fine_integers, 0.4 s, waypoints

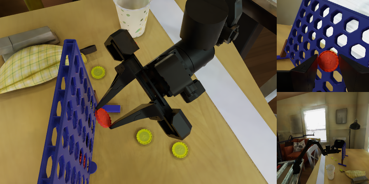R 577 83 165, 100 -4 -2, -3 -87 49, 29. Camera 645 225 532, -30 -34 -89, -75 67 0
57748,8309,16460,19539,4637,18906,2892

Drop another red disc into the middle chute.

60650,12133,25073,16515,2265,21399,2461
